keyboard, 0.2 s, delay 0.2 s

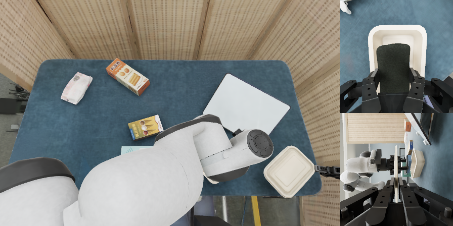R 565 699 54, -98 0 21, 0 100 0, 6. L 212 747 97, -2 100 2, 67 2 -74, 49. Camera 839, 1 93 37, 100 -1 0

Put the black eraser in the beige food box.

R> x6 L> x10
